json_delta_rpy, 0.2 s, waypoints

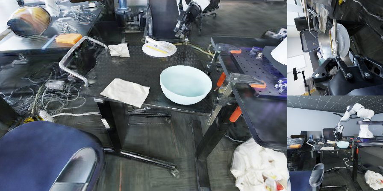R 359 -367 61, 52 67 -53, -34 -41 -85, 38. Camera 429 465 360, 10 -71 -70, -99 -14 0

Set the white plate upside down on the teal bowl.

{"arm": {"position": {"x": 8.3, "y": -9.4, "z": -23.9}, "rotation": {"roll": 11.2, "pitch": -9.4, "yaw": -1.9}, "grip": 0.43}}
